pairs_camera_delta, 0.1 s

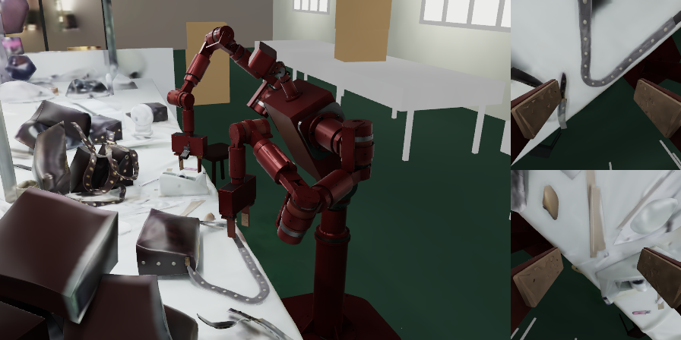R -267 -8 1998, -1 94 34, -93 -13 34, 74. L -49 167 1406, 0 94 35, 46 -31 83, 74. Base. Head -22 60. Camera 853, 0 -94 -34

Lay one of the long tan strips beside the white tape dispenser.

R: position x=+3 y=+14 z=+6 rotation rx=+0.6 ry=-0.5 rz=-1.1 | L: position x=+0 y=+0 z=+0 rotation rx=+0.0 ry=+0.1 rz=+0.0 grip=+1 | head pan=+0.1 tilt=+0.0
